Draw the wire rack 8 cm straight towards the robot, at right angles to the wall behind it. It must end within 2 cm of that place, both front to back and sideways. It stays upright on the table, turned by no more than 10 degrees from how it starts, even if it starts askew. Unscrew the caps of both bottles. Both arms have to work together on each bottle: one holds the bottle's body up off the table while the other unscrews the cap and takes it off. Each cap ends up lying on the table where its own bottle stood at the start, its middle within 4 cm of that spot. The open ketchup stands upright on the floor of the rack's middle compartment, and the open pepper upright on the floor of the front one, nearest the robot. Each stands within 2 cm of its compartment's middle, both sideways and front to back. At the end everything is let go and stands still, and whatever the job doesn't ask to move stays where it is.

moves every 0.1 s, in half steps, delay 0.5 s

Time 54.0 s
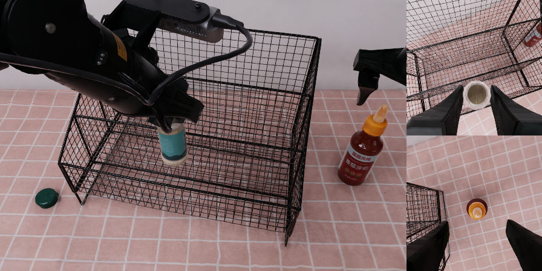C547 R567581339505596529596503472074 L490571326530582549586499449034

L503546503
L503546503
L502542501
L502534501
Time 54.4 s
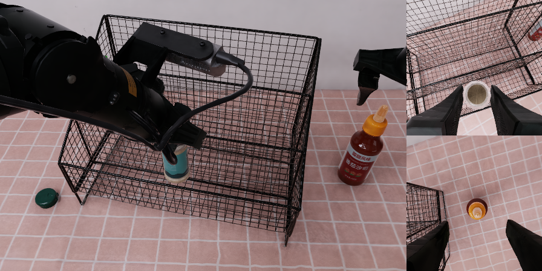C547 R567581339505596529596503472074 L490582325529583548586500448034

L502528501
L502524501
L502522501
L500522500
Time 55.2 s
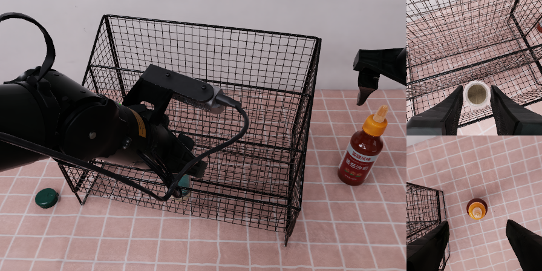C547 R567581339505596529596503472074 L491593325529582549586500449034

L500508497
L500508497
L500508497
L497508497
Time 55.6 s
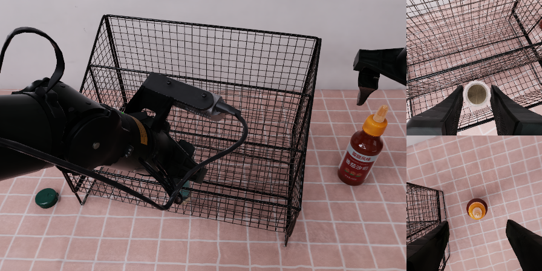C547 R567581339505596529596503472074 L491595326529582550586500449034

L497508497
L498508496
R500526506496500499500 L498504499
R501550514491500498500 L500498500500500500490
R503566518490498499495 L500498500500500500514
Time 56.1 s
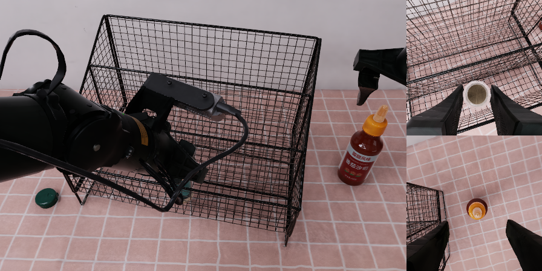C547 R567581339505596529596503472074 L491595326530581550586500448034

R502566523492498501495 L500500500500500500509
R502552520494498500489 L500500500500500500507
R499538517497498500491
R496526515499496502489 L498490496
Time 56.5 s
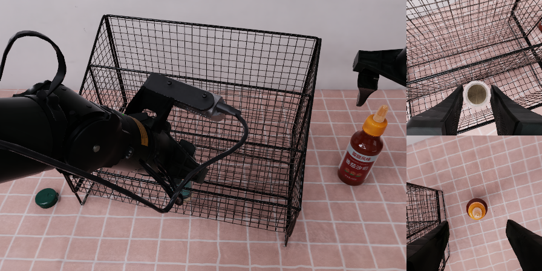C547 R567583339505596527596503471074 L491595326530581550586500448034

R495518512502496501493 L495480493
R497510510 L489460483
R495506509 L482442472
R495504509 L479424466
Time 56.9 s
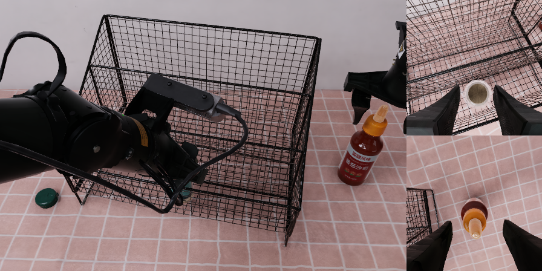C547 R568593341507598521595500470063 L491595326530581550586500448043

R495502506 L479416463
R495502506 L480412465
R495502506 L483416467
R496502505 L483422470
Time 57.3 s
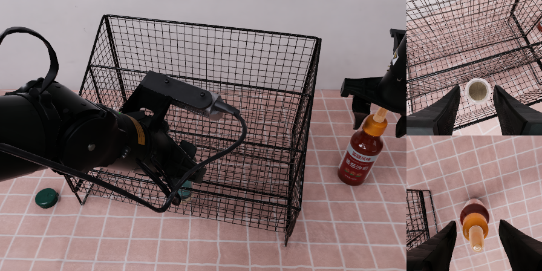C547 R568595342507598520596499471055 L490591324530581550586501449043

R497502503499500502460 L488446480
R497502500499500502460 L495468488
R497500500499500502460 L498482493
R499496502500500500470 L501486496
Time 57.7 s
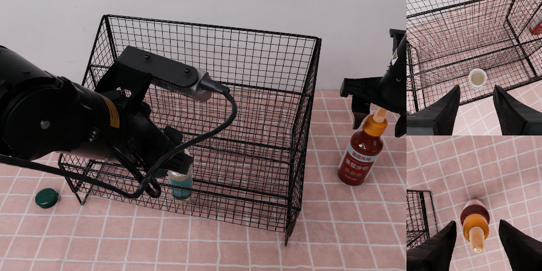C547 R568596342507598520596499471055 L487581319529581550586501449043

R499498502500500500470 L500486497
R499498502500500500470 L500484497
R497482497 L505492491505506497500
R495468490499502502490 L508502488508510494500
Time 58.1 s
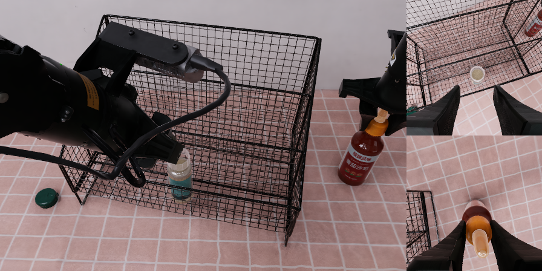C547 R568596342506598520596500472030 L485574317529582550586501449043

R482462466499508504490 L511514483515514492508
R470460443499512507490 L514520480518518491508
R463460432499514507490 L514520480519516490505
R458468425499516507490 L514518480519516490513
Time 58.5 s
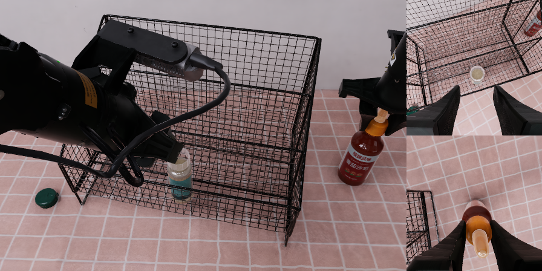C547 R568596342506598520596500472030 L485573316530581550586501448043

R458474420499516507490 L514518480520516488512
R459478415498518509490 L514518480522516490506
R471480436499514507490 L512512486518512491500
R469482434501514508490 L513512485518510491512
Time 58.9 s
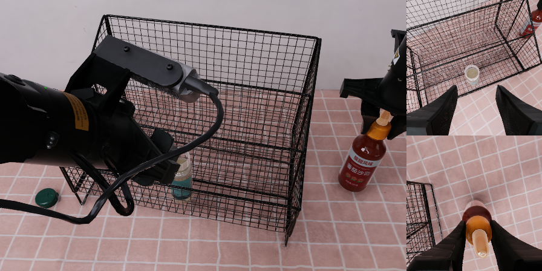C547 R565593335505598517595501467030 L487576313537576554580502441050

R466484429501514508490 L516514482519510493512
R461484420499516510490 L517518477522512492507
R469484437501514508490 L513514482516510493500
R466484438501514508490 L512512479519510493511
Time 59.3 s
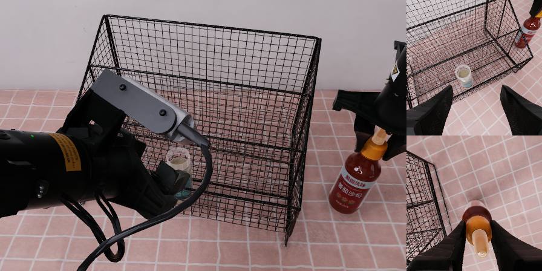C547 R558591324502599514591504460030 L489579309546568557575505434062

R463484432499516510490 L515512476522510492511
R457484421498518512490 L517514470525512492506
R466486438499514510490 L512508479519508496500
R457482448501516511490 L511508478519506496505
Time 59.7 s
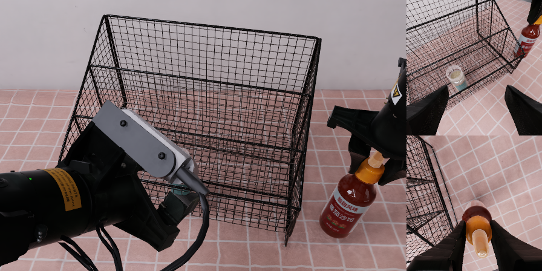C547 R554590314500599513589507454030 L491581306551562560571508430074

R445476453503518515490 L515510470521508494505
R432472450504522519490 L518514463525510492500
R450476463503518515490 L511510475518506494500
R445474475506518515490 L508512478518504497500
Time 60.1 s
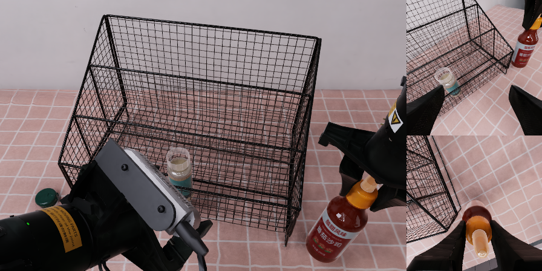C547 R546588303495599512584511447030 L494584301558553562565515426085

R439468488509518518490 L508514475517504499500
R430462496512520520490 L509516474518504500500
R434460504513518519490 L505516478516504500500
R454470508511512515490 L502512488510500501500
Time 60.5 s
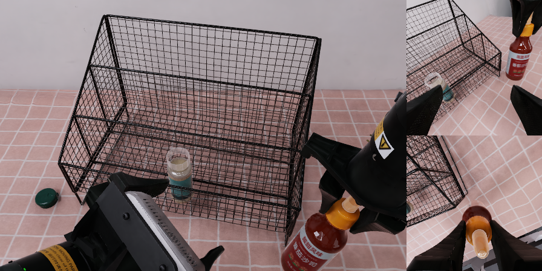C547 R537586296489599513578516439030 L497585295564543563561521424090

R463476510509510511490 L499510492507500501500
R465478510511508509490 L498510493507500501500
R464476512511508509490 L495510493506500502500
R467476511509508511490 L497510495506498502500
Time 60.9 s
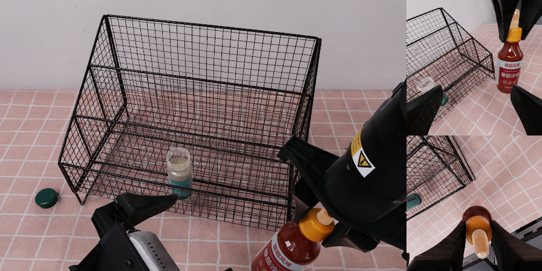C547 R529583293484598515571522433030 L499586291567537564559526424090

R471478512509506511490 L495510496
R473478511511506509490 L494510498506498502500
R474478509511506509490 L494512498
R474478509511506509490 L495512496
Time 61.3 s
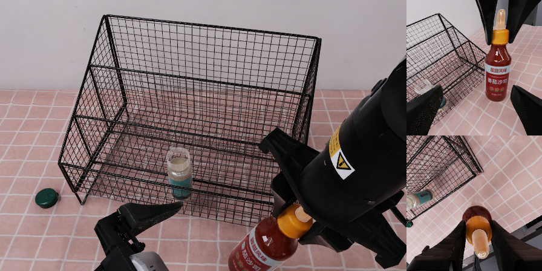C547 R524581293482597518567526430030 L500586289568534565558530424090

R475478511509504508490 L497510497503500503500
R481480510509502508490 L494510500
R485482511508500506490 L493510502
R489484509508500506490 L493510502
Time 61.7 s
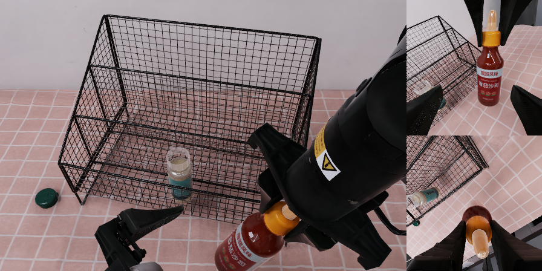C547 R520580293480596520563529428030 L501587288568532566558532425090

R491484511508500506490 L494508500
R491484511508500506490 L496506502
R492484509506500505490
R494486508507500504490
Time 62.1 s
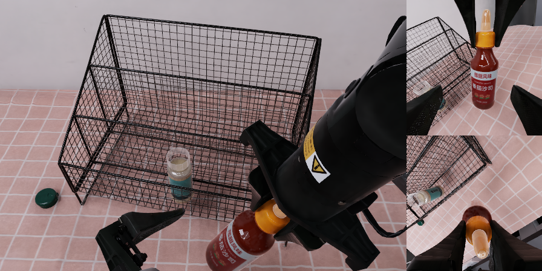C547 R518579293479595521561530427030 L501587288568532566557532425090

R496488505
R497492503
R499492502
R498494499
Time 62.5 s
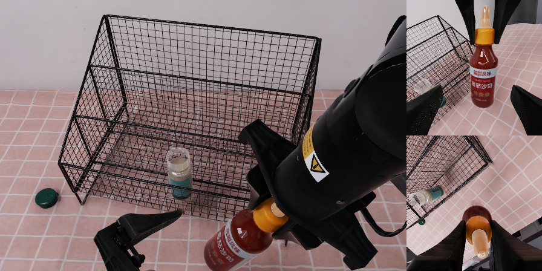C547 R518579294478595522561532427030 L500588288568532566557533425090

R500496500
hold
hold
hold
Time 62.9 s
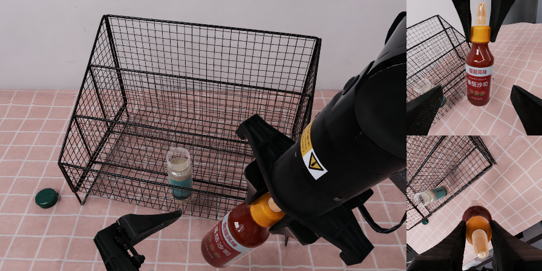C547 R517578295477594524561533428030 L500588288568532566557533425090

hold
L521510518502500501496
L540518536
L543512536503500500500
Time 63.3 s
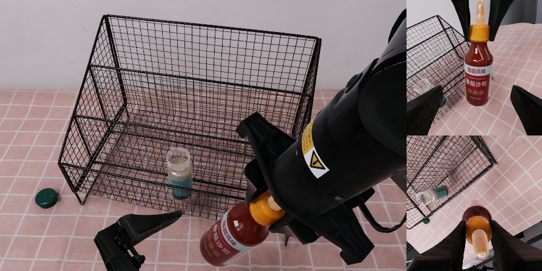C547 R517578295477594525561534428030 L500588288568532566557533425090

L546506536504502498488
L541504535504502498488
L538506535504500498494
L535502530
L524498521
L514494512
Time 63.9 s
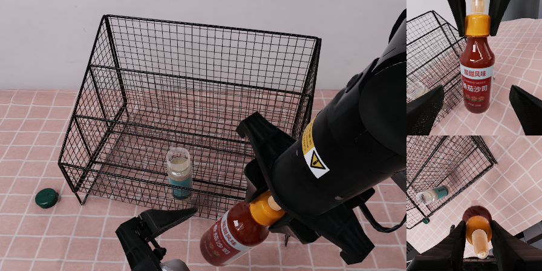C547 R517577295477594525561534428030 L505592293567534566556535425081

L508492506
L506492505
L506490505
L505490504503500497460
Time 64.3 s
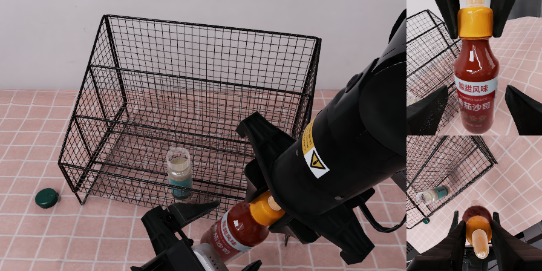C547 R517577295477594525561534428030 L510594297567533566556536425075

L503492503501500498460
L502496501501500498460
L502496501500500500460
L502496501500500500460
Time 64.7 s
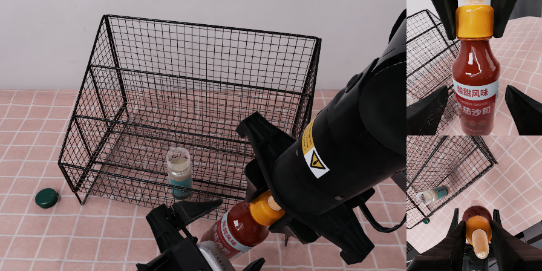C547 R517577295477594525561534428030 L511594298567533566556536425075

L502498501500500500460
R500500497504486498490
R498500499512470495490
R498500499519458493490
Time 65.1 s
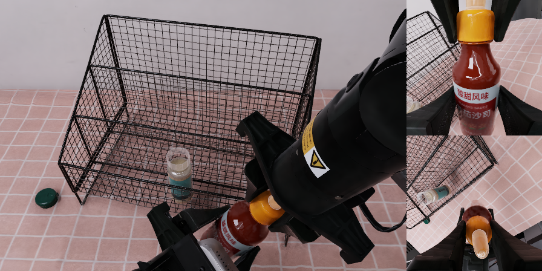C547 R517577295477594525561534428030 L511594298567532567556536426050

R497502497522450492490
R497504497523446491490
R497504497523446491490
R497502497523446491490
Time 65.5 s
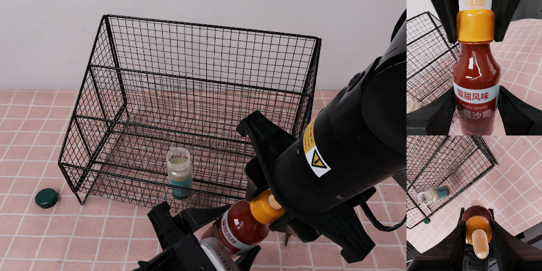C547 R517577295476594526562535430030 L511594298567532567556536426050

R497502497523448491490
R497502497522450492490
R497502497522450492490
R495504496522450492490
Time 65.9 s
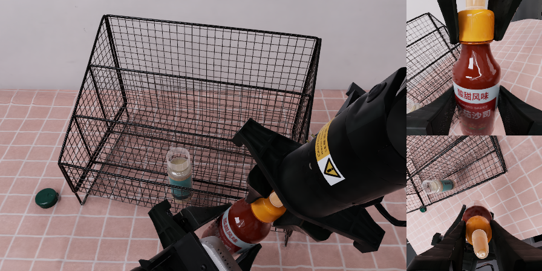C547 R517577295472591530578539451030 L512593298567532567556537426050

R495502496521450494490
R495502496521452494490
R495502496521452494490
R495502496522452495490
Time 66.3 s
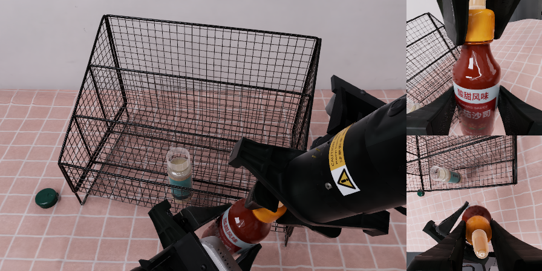C547 R517577295468589533589540480030 L512593298567532567556536426050

R495502496522450495490
R494502495521450494490
R494502495521452494490
R494502495521452494490
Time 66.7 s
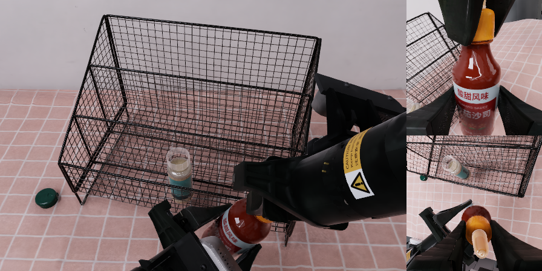C547 R517576295463586534593537509030 L512593298567532567556536426050

R494504495519452496490 L502494501
R494506495519452496490 L503490503
R492506494519452496490 L503492503
R492506494521452494490 L503492503
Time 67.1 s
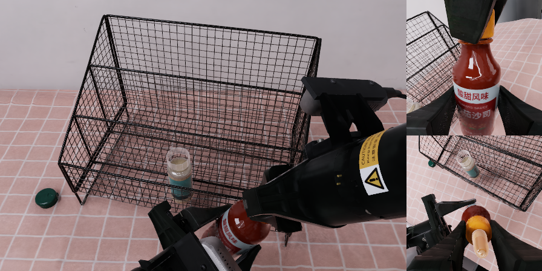C547 R517576295457584533587530538030 L511594298567533566556536425050

R494506492521452494490 L504492501
R495508493519452496490 L504492501
R494508492518452494490 L504492501
R495508490518452494490 L503492500
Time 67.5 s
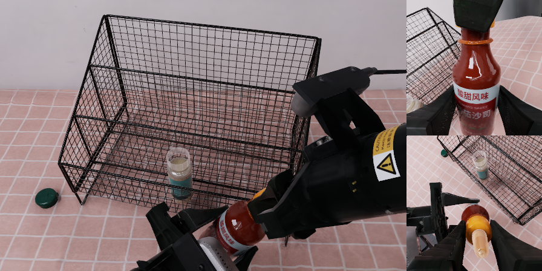C547 R516576295451582530575521563030 L511595298567534566556536425050

R495510490516452493490 L504494498
R496506489508466494490 L504496498
R499502489500482497490
R499502489493494499490
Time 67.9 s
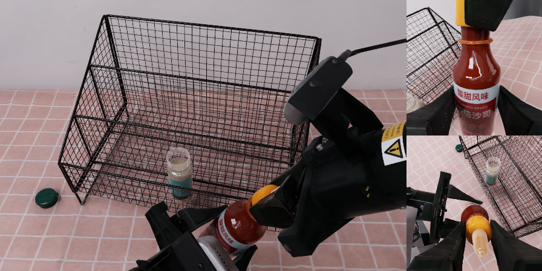C547 R516575295446580528556509582030 L510595299566534567557536426050

R500500487492496501490
R502496488492496501490
R503492487493498499490
R503490487494498500490
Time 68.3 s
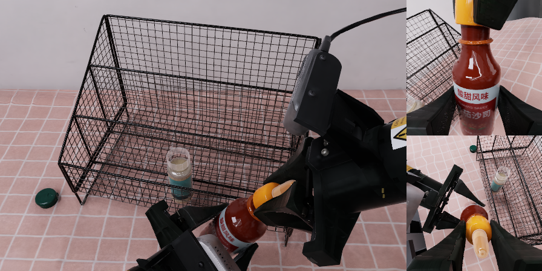C547 R517574295443578525536497593030 L511594299566533567557536426050

R502496488494498500490
R501502490493498499490
R501508490491498498490
R501510490491498498490
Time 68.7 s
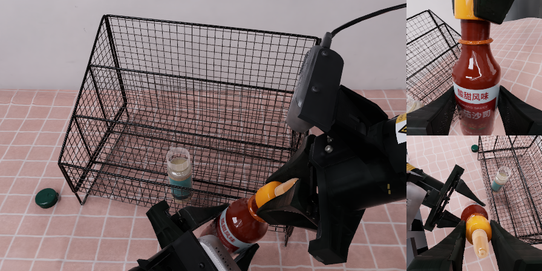C547 R517573294443579523535498594030 L511594299567533567557536426050

R501510490491500498490
R502512491491500498490
R501510493493500499490
R501510496
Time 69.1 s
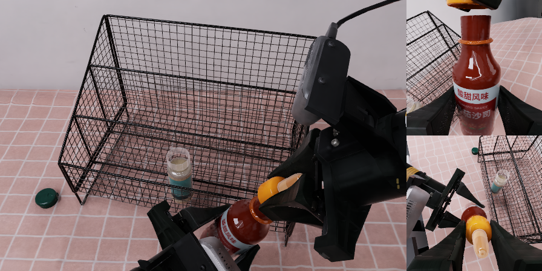C547 R517571294442578524534497594030 L511594298567533567556537426050

R500508497
R500508497
R500508497
R501506498
